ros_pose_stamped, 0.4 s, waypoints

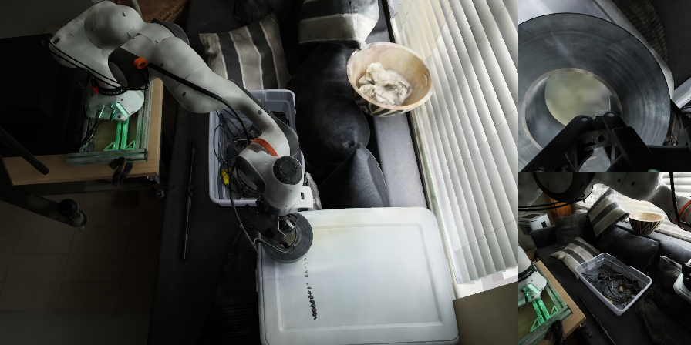R 533 -553 80, -8 -4 -100, -70 72 3, 42. Camera 472 -909 1149, 2 45 -89, 100 -6 0
pose: {position: {x: 0.5327, y: -0.5528, z: 0.0802}, orientation: {x: 0.376, y: -0.926, z: 0.002, w: 0.042}}
gripper: {position: 0.0421}

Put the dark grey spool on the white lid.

pose: {position: {x: 0.5610, y: -0.5632, z: 0.0687}, orientation: {x: 0.388, y: -0.921, z: 0.031, w: 0.031}}
gripper: {position: 0.0058}
